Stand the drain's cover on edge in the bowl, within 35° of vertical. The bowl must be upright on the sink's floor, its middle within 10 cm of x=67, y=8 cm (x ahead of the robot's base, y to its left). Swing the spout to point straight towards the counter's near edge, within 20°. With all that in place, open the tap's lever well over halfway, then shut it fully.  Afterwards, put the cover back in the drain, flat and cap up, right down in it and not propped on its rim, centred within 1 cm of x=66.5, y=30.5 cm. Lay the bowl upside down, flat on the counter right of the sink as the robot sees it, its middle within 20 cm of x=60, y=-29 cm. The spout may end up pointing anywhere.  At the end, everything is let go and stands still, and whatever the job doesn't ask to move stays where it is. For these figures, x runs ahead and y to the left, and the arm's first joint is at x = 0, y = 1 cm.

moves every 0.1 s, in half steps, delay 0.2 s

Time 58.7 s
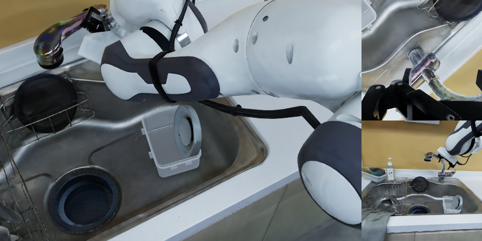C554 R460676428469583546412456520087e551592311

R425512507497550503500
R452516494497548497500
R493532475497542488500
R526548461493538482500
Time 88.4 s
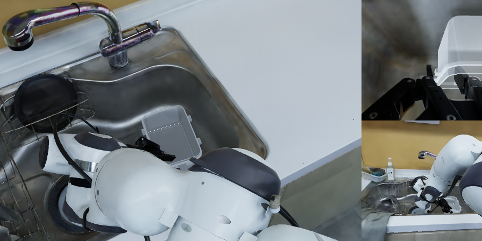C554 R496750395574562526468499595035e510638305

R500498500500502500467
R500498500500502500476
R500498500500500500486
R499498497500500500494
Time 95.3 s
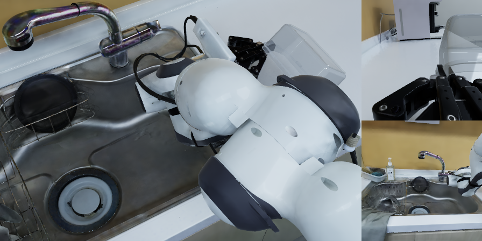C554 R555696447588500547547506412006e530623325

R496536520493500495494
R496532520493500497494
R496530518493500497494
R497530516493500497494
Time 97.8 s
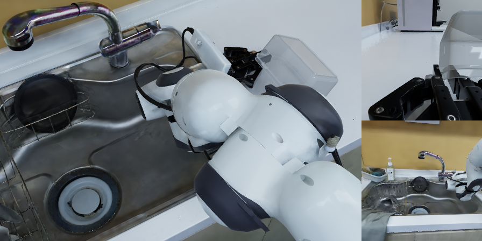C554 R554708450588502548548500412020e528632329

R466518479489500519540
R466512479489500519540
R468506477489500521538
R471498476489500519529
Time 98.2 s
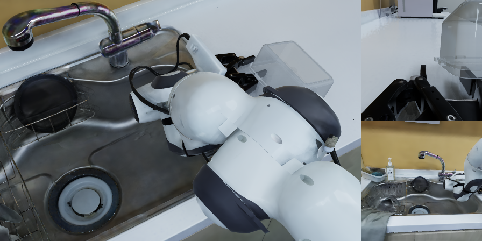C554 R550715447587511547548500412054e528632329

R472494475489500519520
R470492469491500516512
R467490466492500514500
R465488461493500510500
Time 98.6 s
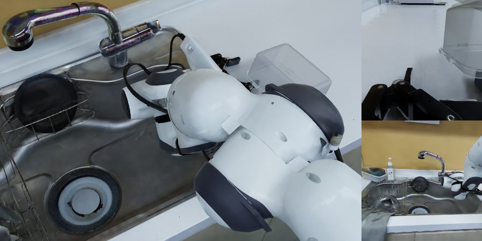C554 R545717446586520547548500412086e528630328

R464486458493500510500
R455472452493500512500
R448460445489500515500
R438424438486500522500
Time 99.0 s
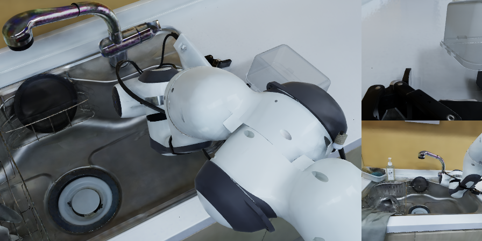C554 R539717443584526547548501412088e529627327

R436390433482500527500
R437362429479502532500
R443348425478502536500
R470384434483502525500
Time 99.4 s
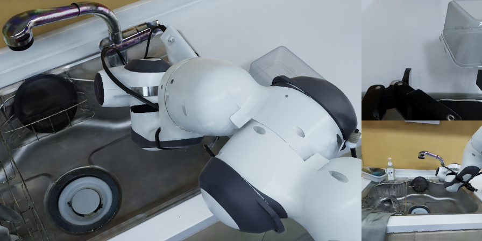C554 R527711439580539545549501413088e530620324

R495428446488500512500
R517470457493502501500
R522496464495502496500
R520500469495502496500
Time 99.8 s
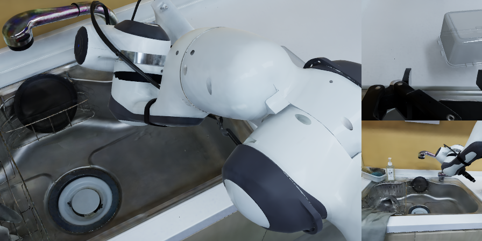C554 R519694434573553542549503413088e536608319

R516494474
R513486480
R509482484
R506484492
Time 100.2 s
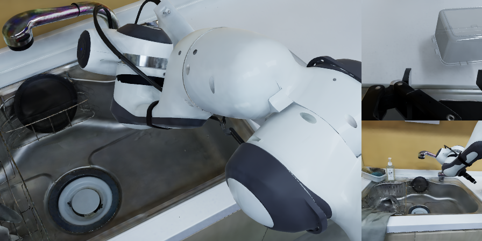C554 R521696432574554540548500412088e537607319

R503488497
R504494502
R502500505
R500504504
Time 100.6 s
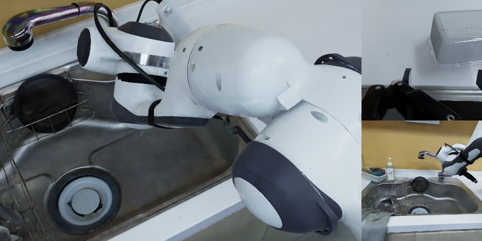C554 R522694430574554540548499412088e538605317

R498504505
R498504505
R498502505
R498502505
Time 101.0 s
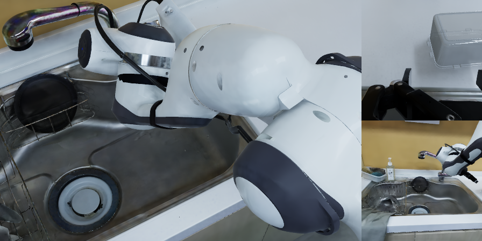C554 R522693430575553540548499412088e538604317

R498504505
R498504505
R498504505
R496504505
R496502505
R496500505
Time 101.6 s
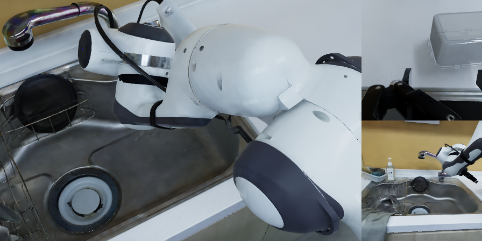C554 R522694430575553540548500412088e538605317

R496500505
R496498505
R497500503
hold
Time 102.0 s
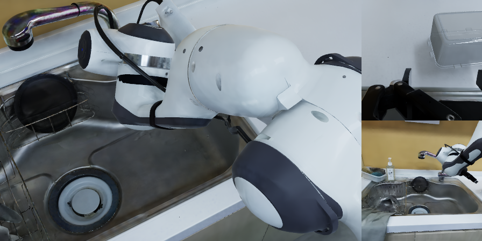C554 R522694430575553540548500412088e538605318

hold
hold
hold
hold
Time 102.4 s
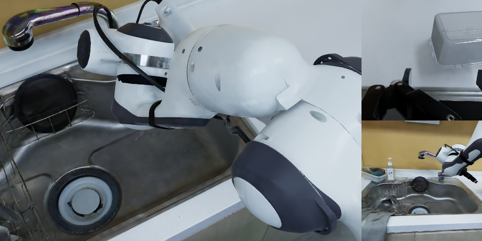C554 R522694430575553541548500412088e538605318

hold
hold
hold
hold
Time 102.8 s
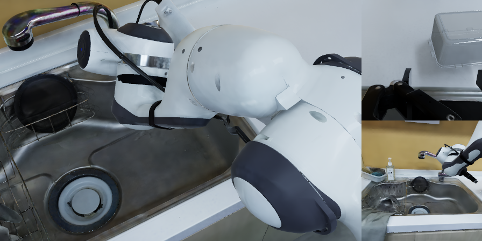C554 R522694430575553541548500412088e538605318

hold
hold
hold
hold
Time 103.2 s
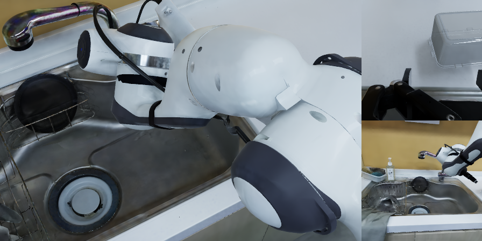C554 R522694430575553541548500412088e538605318

hold
hold
hold
hold
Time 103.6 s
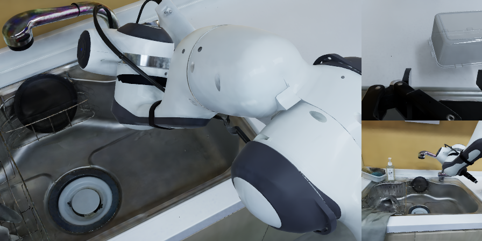C554 R522694430575553541548500412088e538605318

done
